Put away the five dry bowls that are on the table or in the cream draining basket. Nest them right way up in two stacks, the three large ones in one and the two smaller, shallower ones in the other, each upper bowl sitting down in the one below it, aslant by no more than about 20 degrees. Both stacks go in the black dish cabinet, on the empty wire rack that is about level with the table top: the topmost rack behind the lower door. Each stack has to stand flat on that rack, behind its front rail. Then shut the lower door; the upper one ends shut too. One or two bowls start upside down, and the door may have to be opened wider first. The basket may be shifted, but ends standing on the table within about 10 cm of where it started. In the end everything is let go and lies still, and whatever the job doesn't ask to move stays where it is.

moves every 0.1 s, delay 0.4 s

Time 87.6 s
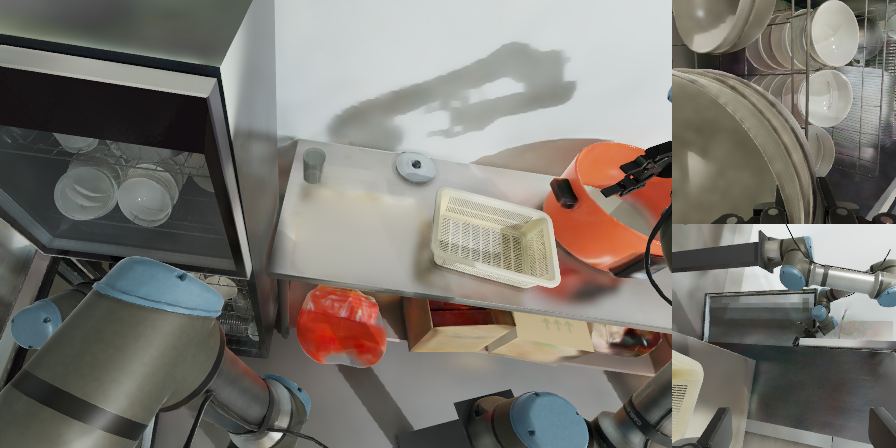C555 R665630379410533471469406490088 L390722351505576565494565425020

L503510512503500500490
L502507508
L501506508
L501506508499501500490
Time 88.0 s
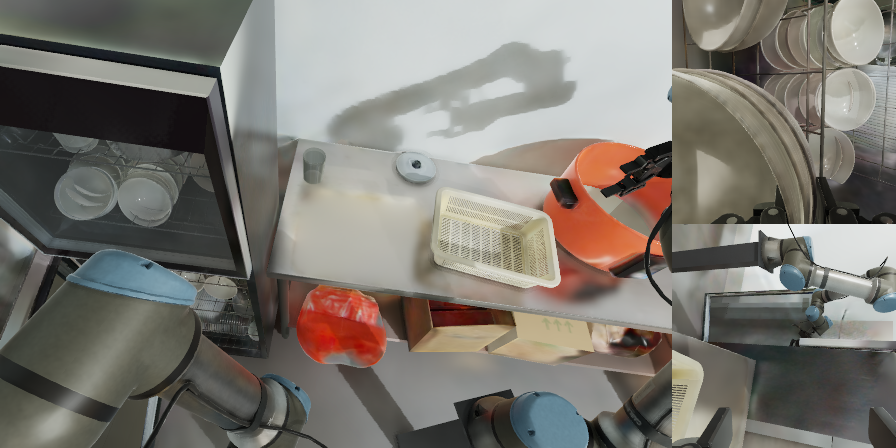C555 R665630379410533471469406490088 L391726356505570571495572430020

L501507509
L501505505
L501504504499500500490
L501502502
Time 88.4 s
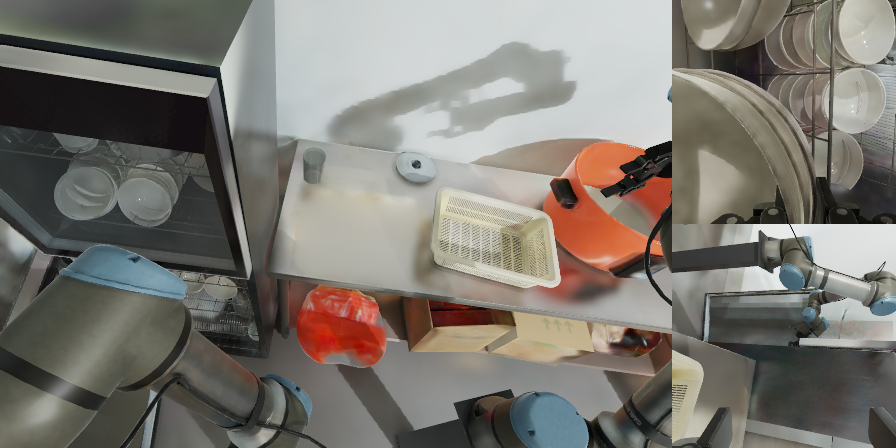C555 R665630379410533471469406490088 L391728359505569572495572431020

L501502502
L501498503505500499514
L501495506510500499508
L501493507514500498519
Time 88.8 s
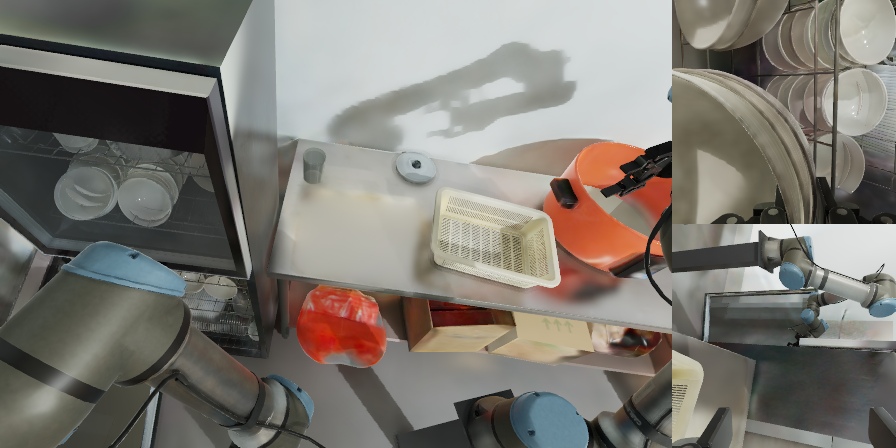C555 R665630379410533471469406490088 L391730361506570571494571430020

L502495507514500498511
L502495506514500498521
L502495506514499498511
L502494506514499498522
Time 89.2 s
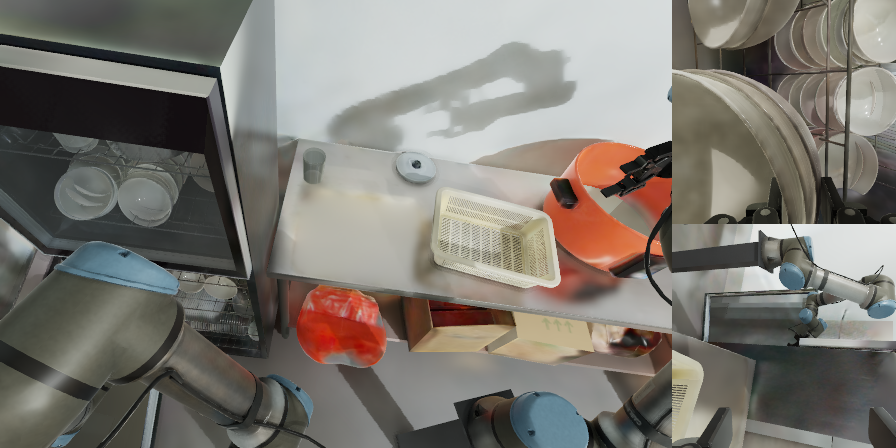C555 R665630379410533471469406490088 L391728363506563578494578438029

L502494507515500498511
L501494507515500498523
L501494507514500498513
L501497504508500498511
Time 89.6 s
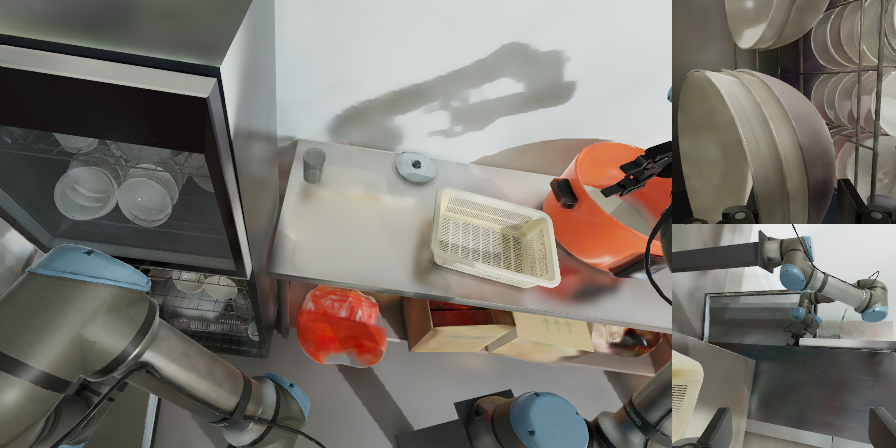C555 R665630379410533471469406490088 L392725365506547588496588453050

L501499501503500499500
hold
hold
hold
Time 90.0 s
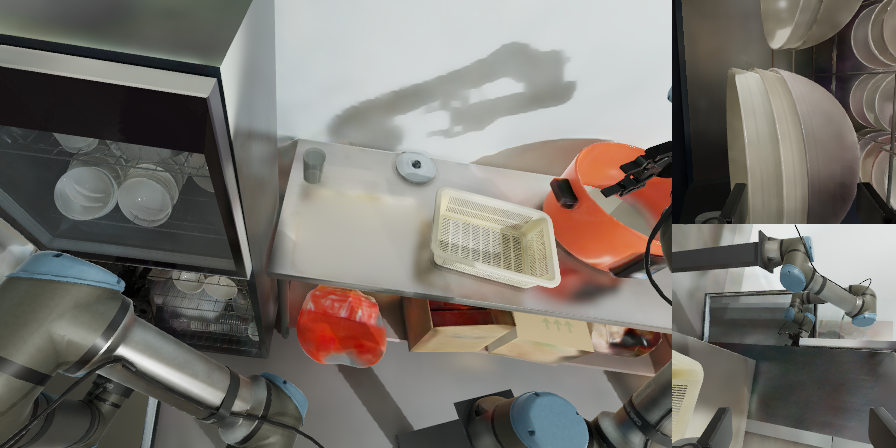C555 R665630379410533471469406490088 L392723368507531595497595469072

hold
hold
hold
L498499492
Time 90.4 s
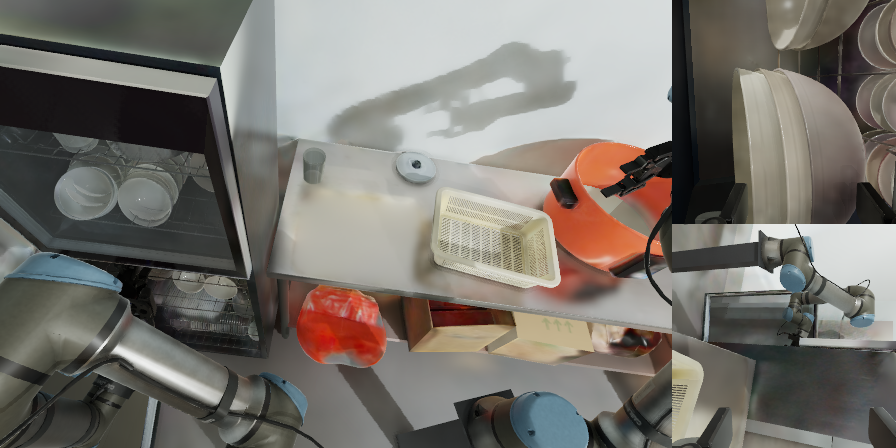C555 R665630379410533471469406490088 L392723368507531595498595469073

L496494474
L496487458
L498487462
L499492480
L500497495
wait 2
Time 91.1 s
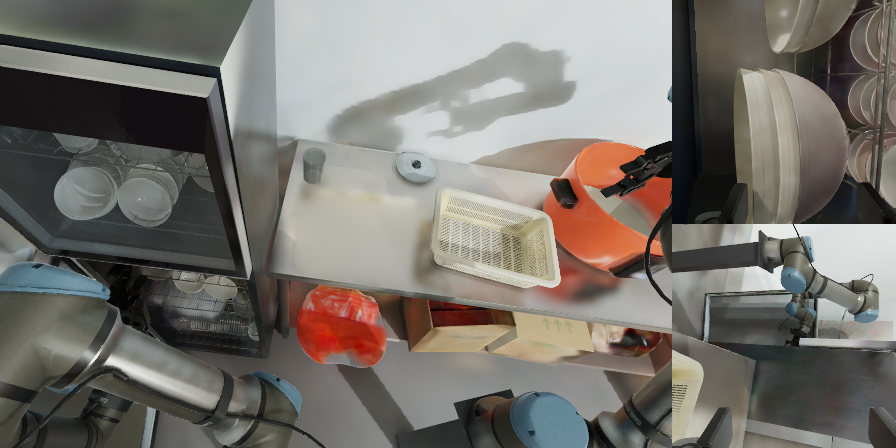C555 R665630379410533471469406490088 L391720356507531595498595469073

hold
hold
L499499500
L496498498498499498500
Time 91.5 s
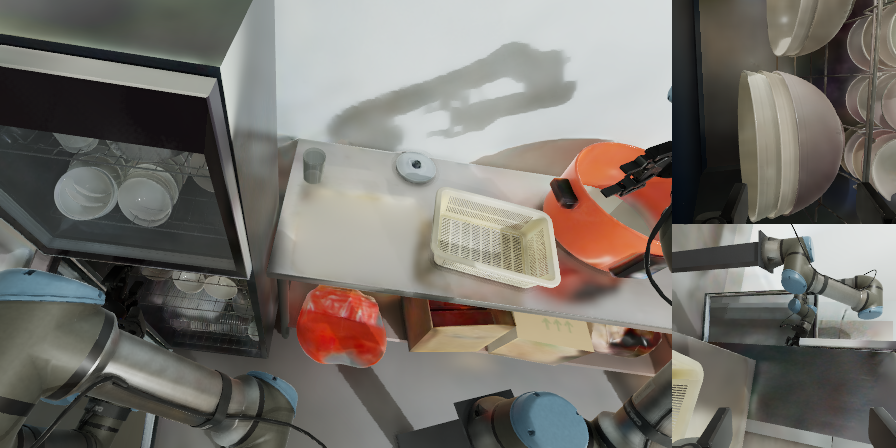C555 R665630379410533471469406490088 L391719355507531595498595469073

L492497495495498496500
L490495491492496493500
L491494488491496491500
L494494485490495490500
L497493483489496490500
L502494482488496489500
L506494481488497489500
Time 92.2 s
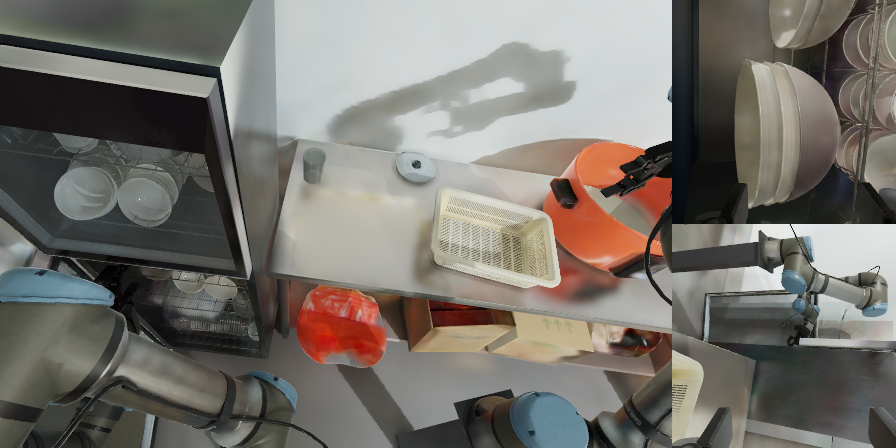C555 R665630379410533471469406490088 L388718352507538592507592461073

L510495481489497490500
L511495482491498492500
L510496486493498493500
L507498491496499496500
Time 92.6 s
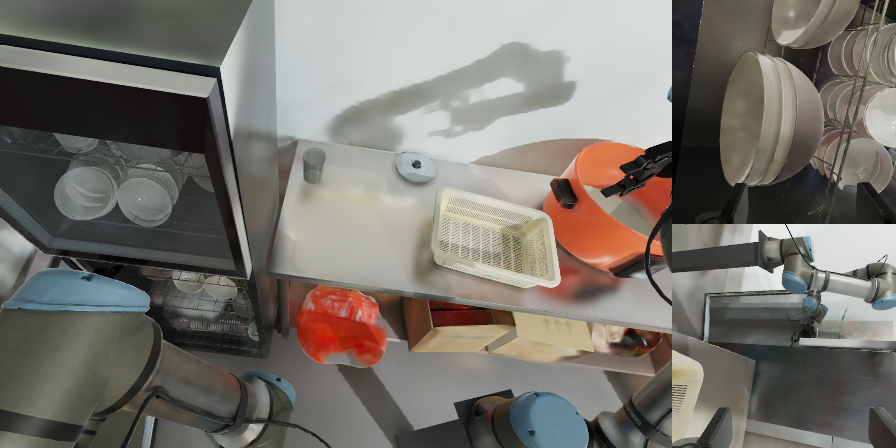C555 R665630379410533471469406490088 L389715346508550586522584449073

L504499496
hold
hold
hold
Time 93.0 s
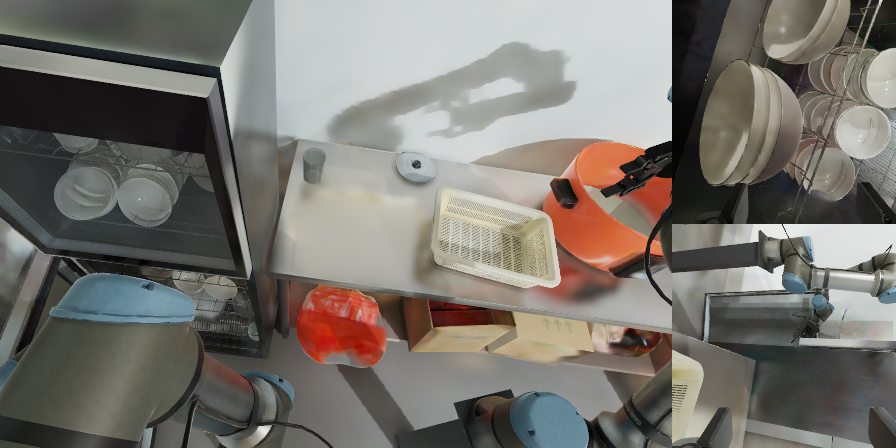C555 R665630379410533471469406490088 L392714340511557581530576443073

hold
L491494495498499502500
L469473481493497507500
L446443462487495514500
L437416443483493519500
L447403434481492520500
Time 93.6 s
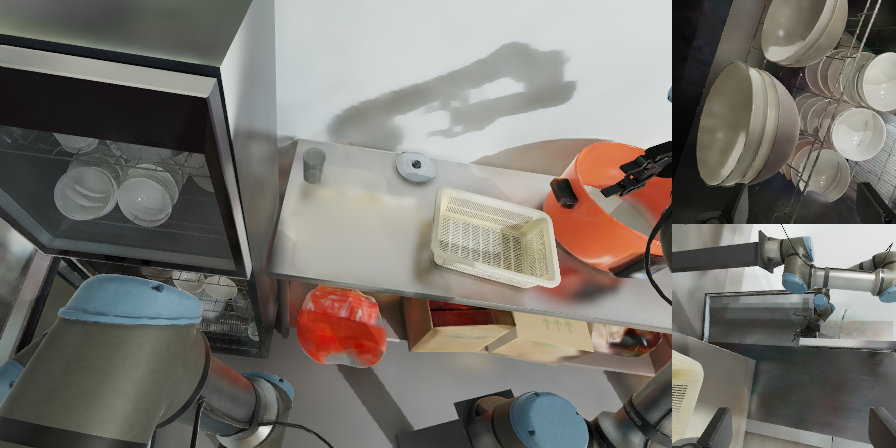C555 R665630379410533471469406490088 L392713340511558581530576442073

L466408437483492518500
L485434455488494512500
L495469479494497506500
L499492495
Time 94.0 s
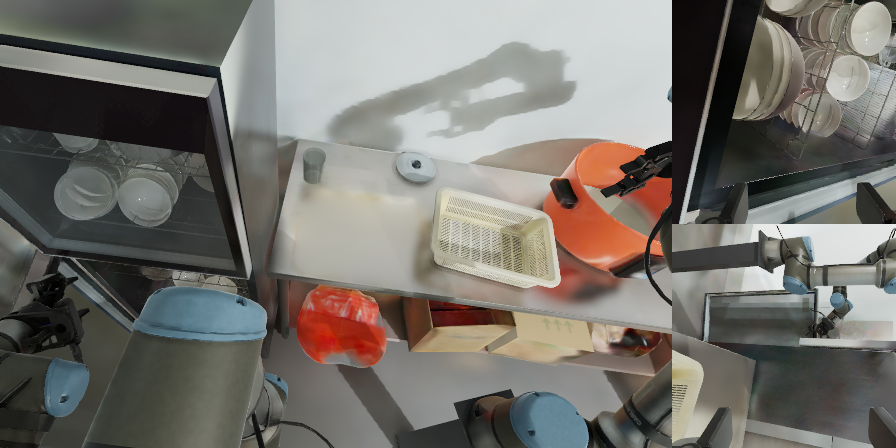C555 R665630379410533471469406490088 L373688321492573568521568430073

hold
hold
hold
L475509474496497498500
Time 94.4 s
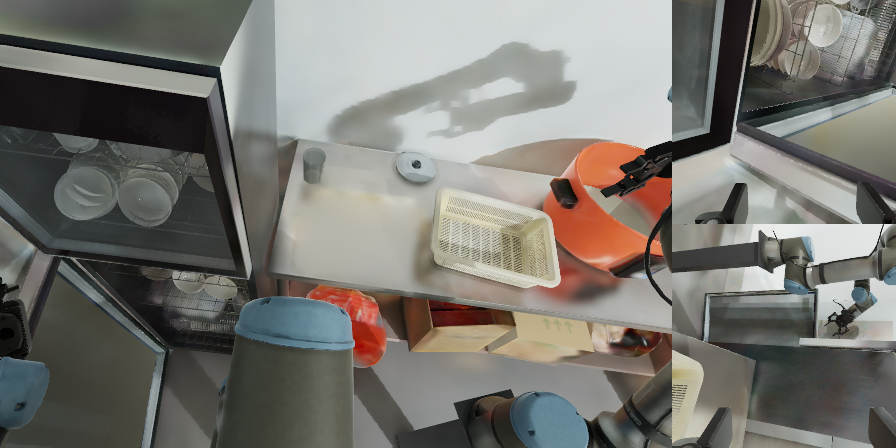C555 R665630379410533471469406490088 L369671310481578559518562424073

L435528422489493493500
L423537397486492491500
L453525431491495494500
L488508479498499498500
hold
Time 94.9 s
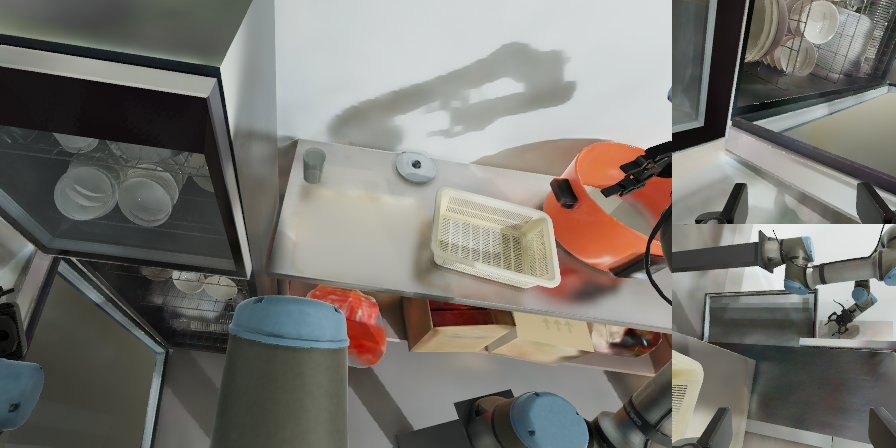C555 R665630379410533471469406490088 L360675300481582554522557421073

hold
hold
hold
L499507500500500500460
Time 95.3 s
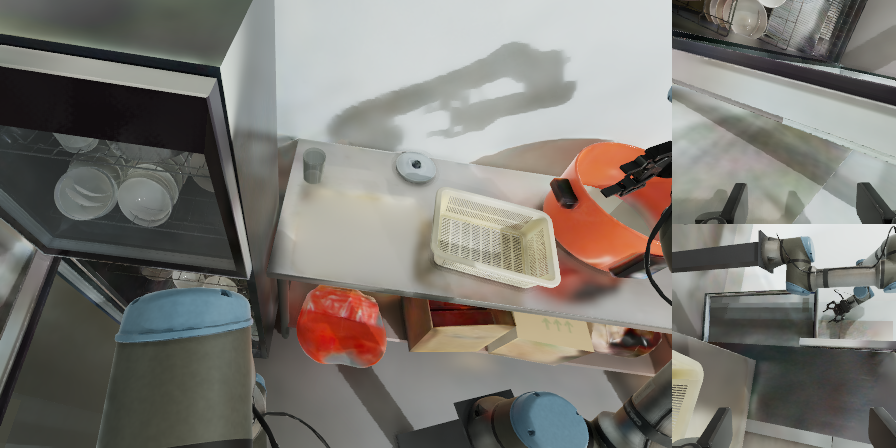C555 R665630379410533471469406490088 L349681283484586547529550418073

L499512500500500500460
L500517500500500500460
L501517500500500500460
L501517500500500500463
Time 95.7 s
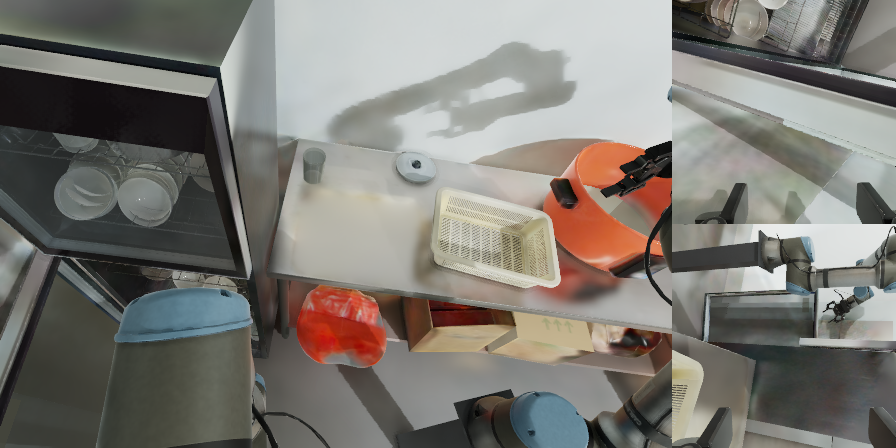C555 R665630379410533471469406490088 L348681283483586547529550418071

L501517500500500499469
L502517500500500499483
L502517500
L507514501
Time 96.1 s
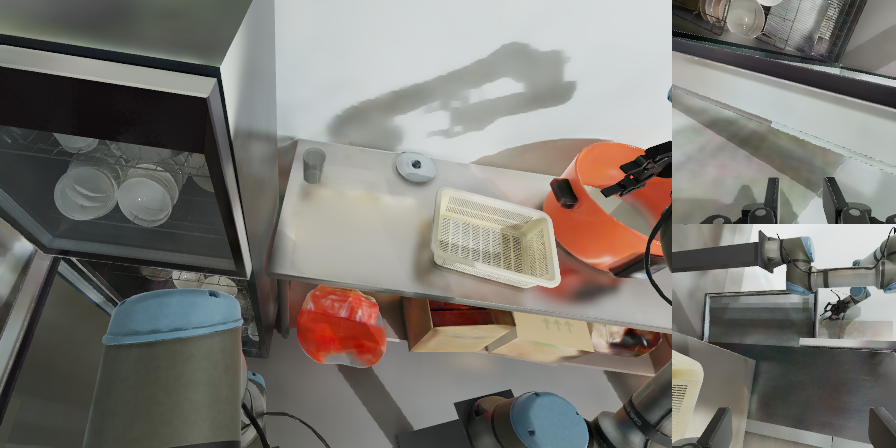C555 R665630379410533471469406490088 L348687283483586547528550418018

L511510502
L516505502501501500500
L516502502
L517500503
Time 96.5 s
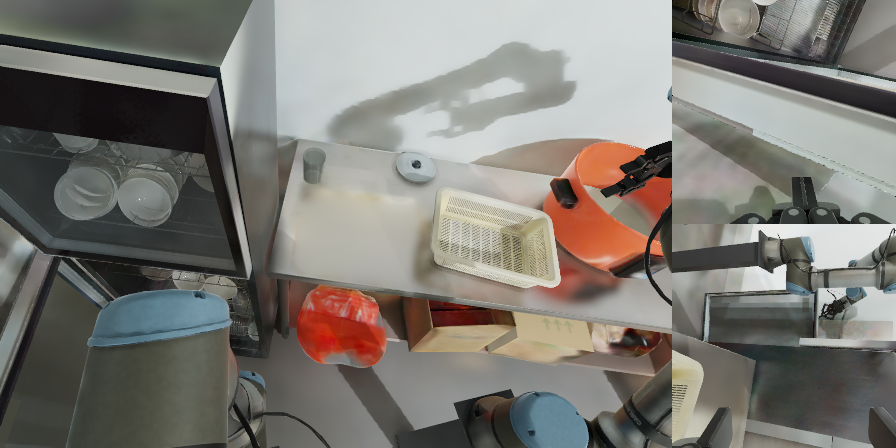C555 R665630379410533471469406490088 L349693283484587547529550418001

L516500503501501501500
L516500504
L516500504501502501500
L516500505501502500500
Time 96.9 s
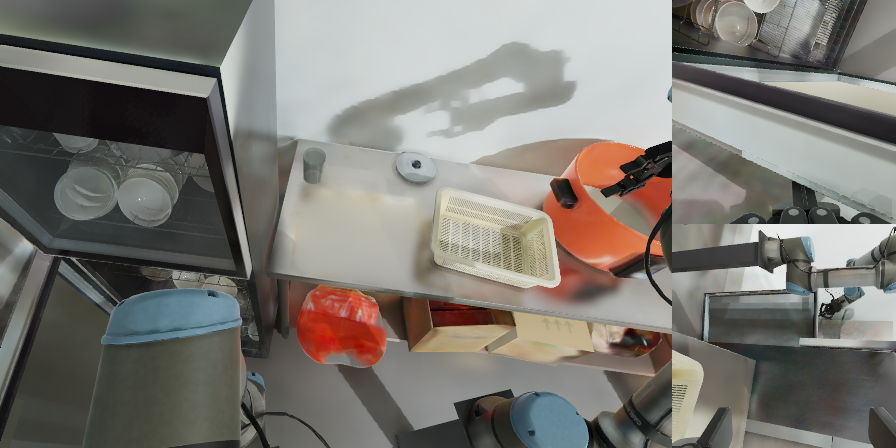C555 R665630379410533471469406490088 L354694283484586548528551419001

L517500505
L516501505502502500500
L516500505
L516501505502502501500
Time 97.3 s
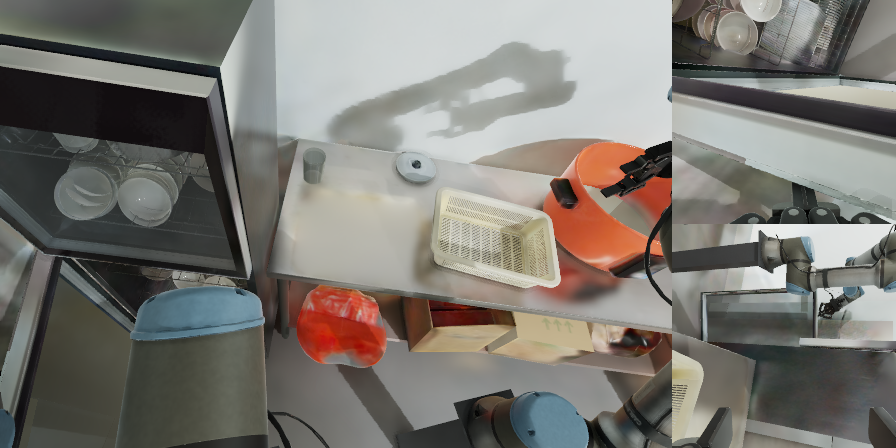C555 R665630379410533471469406490088 L360694285484585549526552419001

L516500506
L516501507502502501500
L516500507502502500500
L516500507502503500500
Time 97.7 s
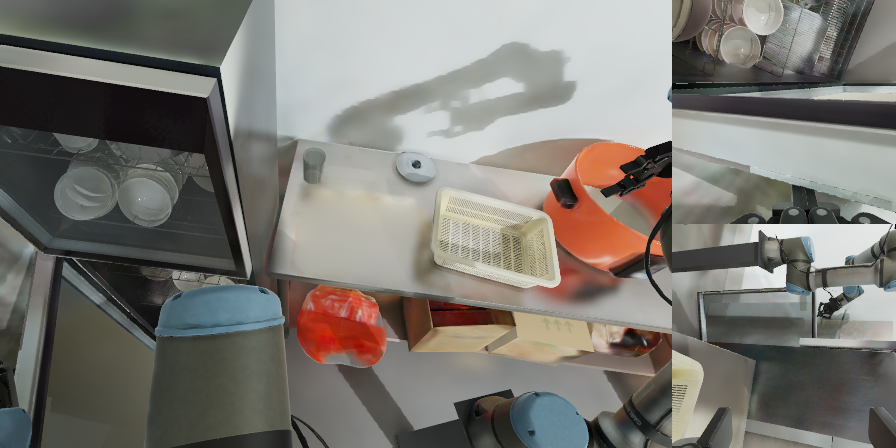C555 R665630379410533471469406490088 L366694287485584551524554419001

L516500507
L515500507502502501500
L516501508
L514500508502502501500
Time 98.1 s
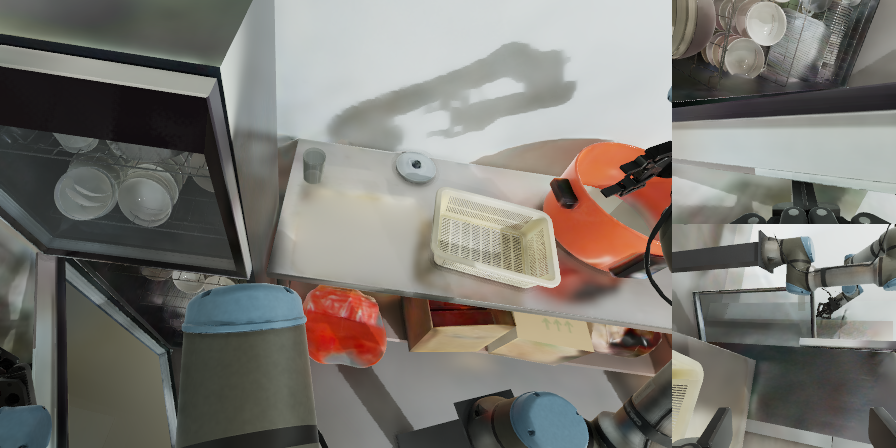C555 R665630379410533471469406490088 L371694289486583554522556420001

L515501509502502500500
L515501509502502500500
L515501510502502500500
L514500510
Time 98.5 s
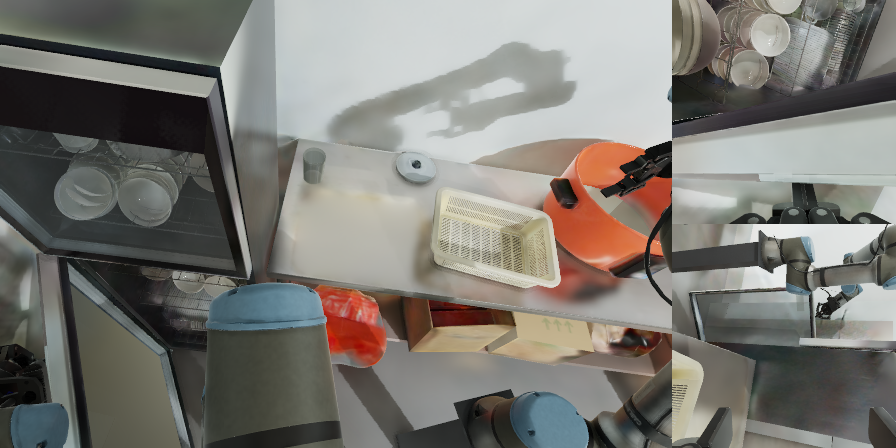C555 R665630379410533471469406490088 L377694292486582555520557420001

L514500510502502500500
L514501511502502500500
L514501511502503500500
L514501512
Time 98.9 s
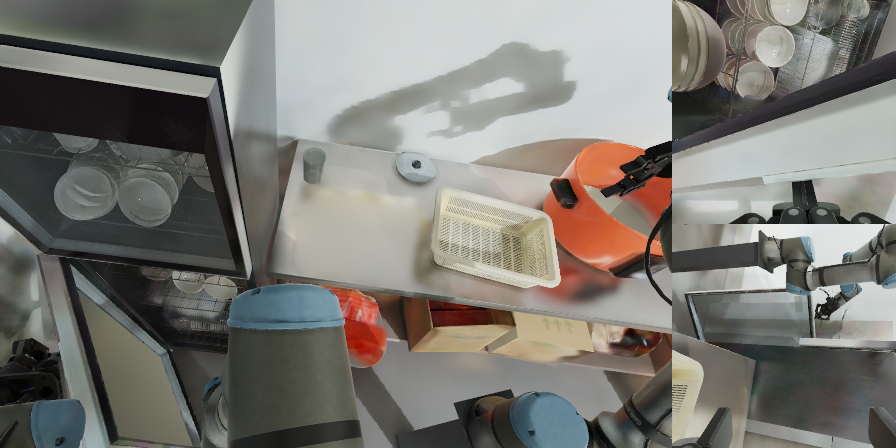C555 R665630379410533471469406490088 L381694295487581558517559421001

L513500511502502500500
L513500512502502501500
L512500511502502501500
L513501512502502500500
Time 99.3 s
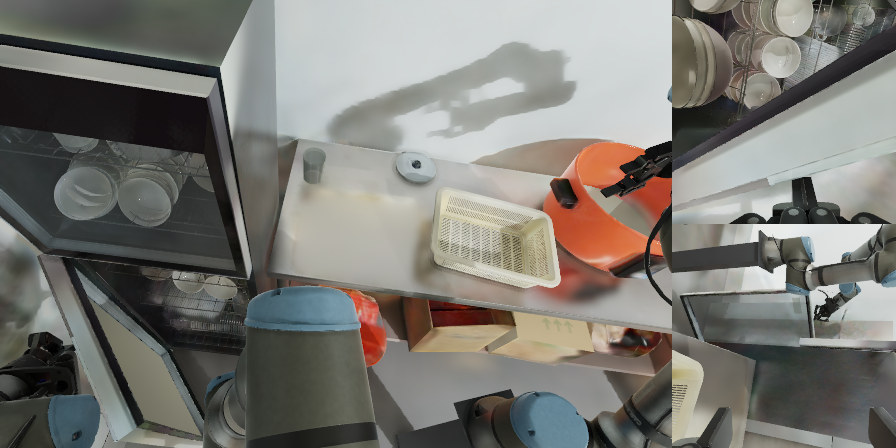C555 R665630379410533471469406490088 L386695299489579560515561422001

L512501512502502500500
L512501513502502500500
L511500513502502500500
L511500514502502500500
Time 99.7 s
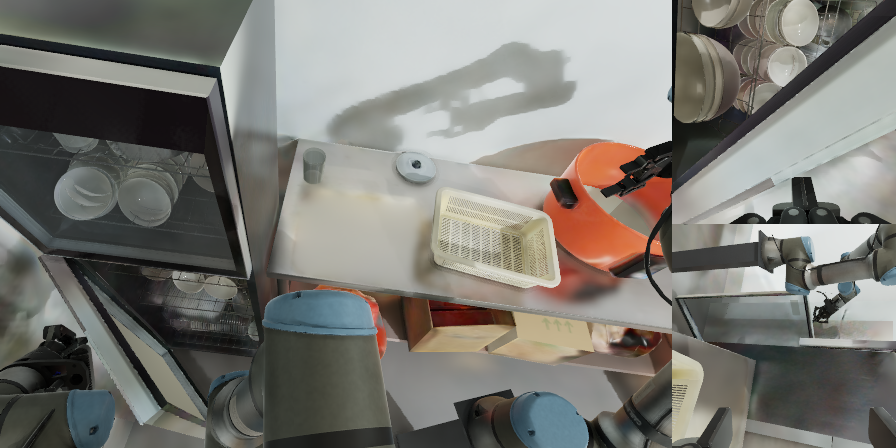C555 R665630379410533471469406490088 L390695303489578562513563423001

L511500514502503500500
L511501514502502500500
L510501514502502500500
L510501514502502500500
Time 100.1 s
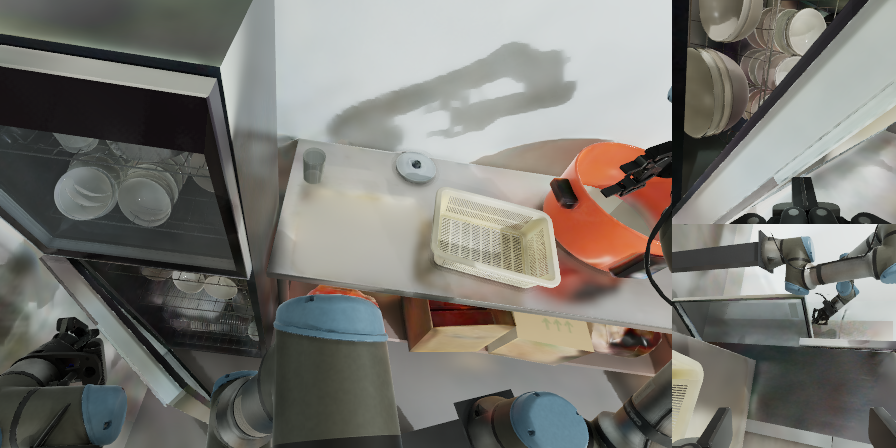C555 R665630379410533471469406490088 L394695308491576564511565424001

L510501514502503500500
L509501514502502500500
L509501515502502500500
L508501515
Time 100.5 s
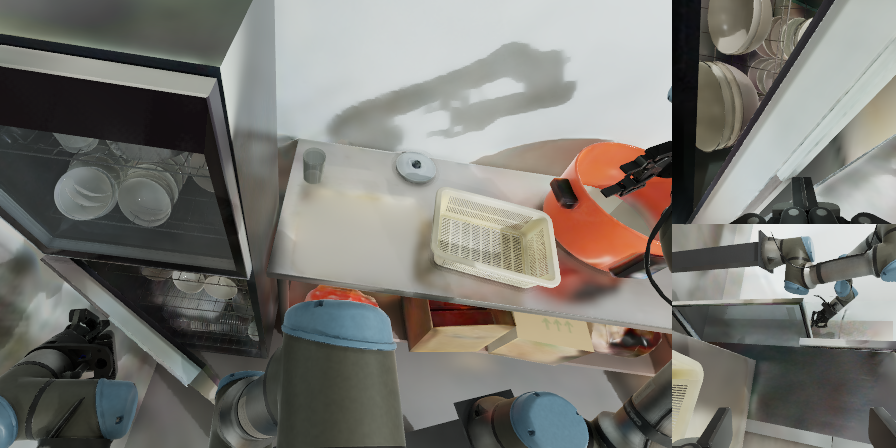C555 R665630379410533471469406490088 L397695313492575566508566426001

L509501515502502500500
L508501515502502500500
L508501515502503500500
L507501516502503500500
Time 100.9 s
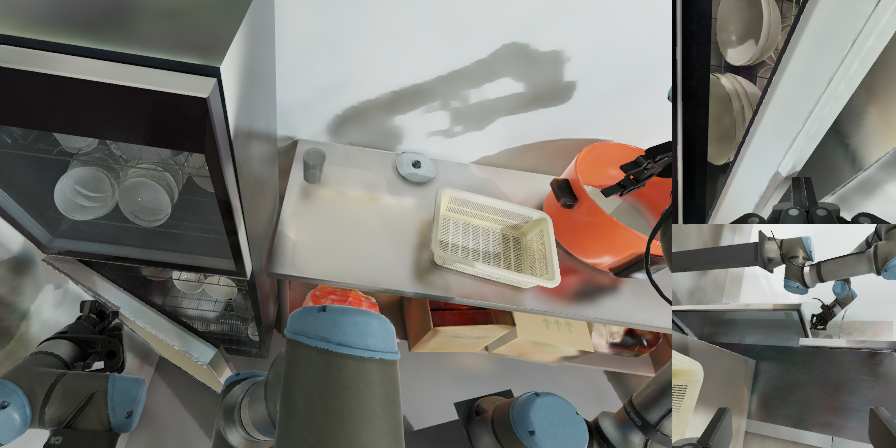C555 R665630379410533471469406490088 L400695318494573568506568427001

L506500515502502500500
L503500510
L503500509501501499500
L503501510501502499500
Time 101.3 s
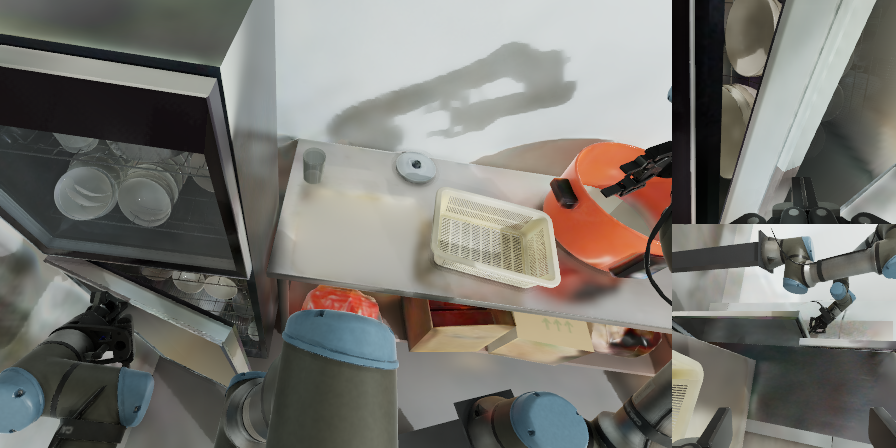C555 R665630379410533471469406490088 L403695323496572570504570428001

L504500511
L503500510502501500500
L502500509
L502501509502502500500
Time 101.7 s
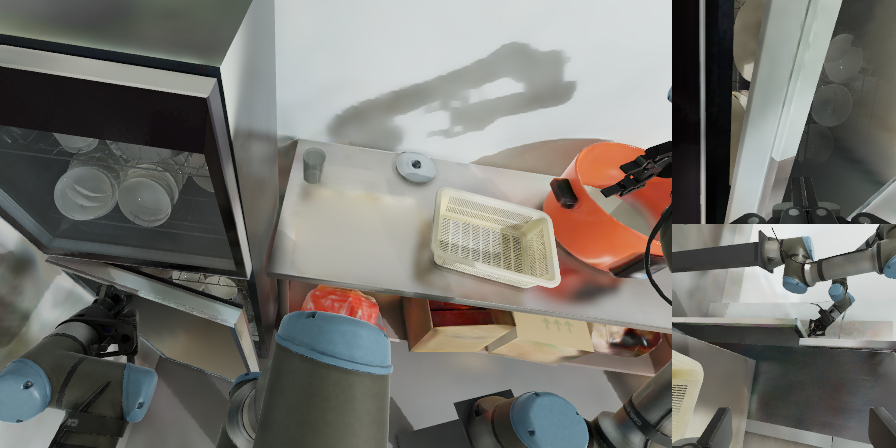C555 R665630379410533471469406490088 L404695327497571571503571429001

L503501507
L502499507
L501499507
L501500506501501500500
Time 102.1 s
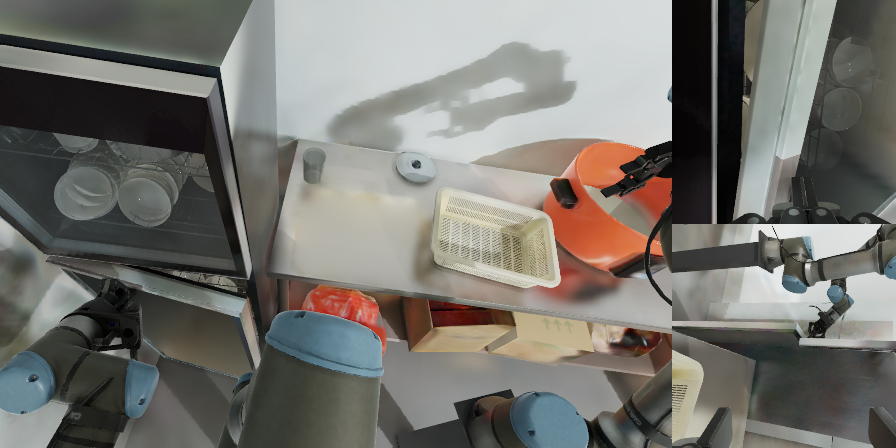C555 R665630379410533471469406490088 L405695331498569572502572431001

L501500505
L501500505
L501500505
L501500504
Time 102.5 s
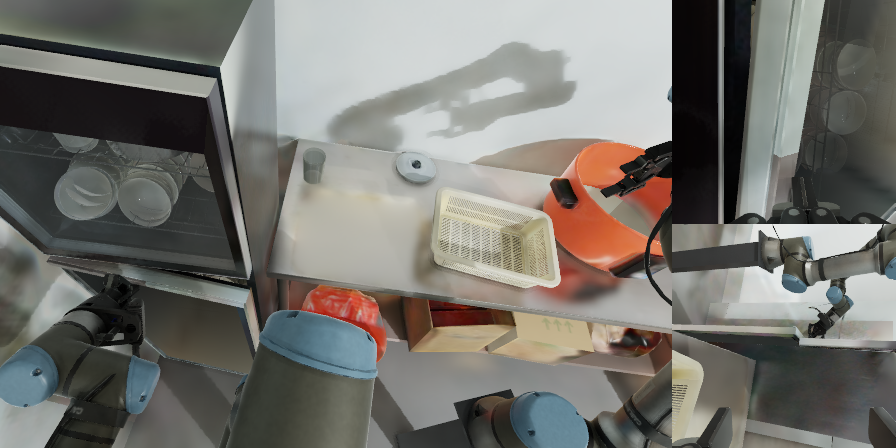C555 R665630379410533471469406490088 L405695333499569573501573431001

L501500503501501500500
L500500503
L500500503
L500500503
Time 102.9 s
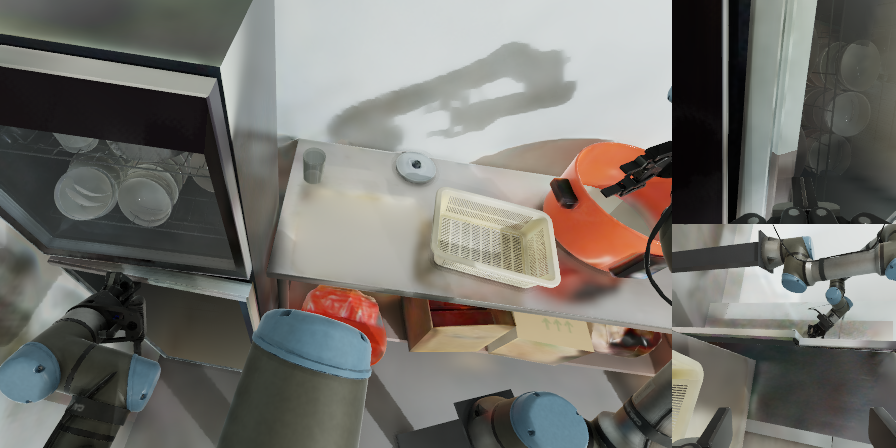C555 R665630379410533471469406490088 L405695334500568573501573432001

L501500503
L501500503
L500499503
L500500503
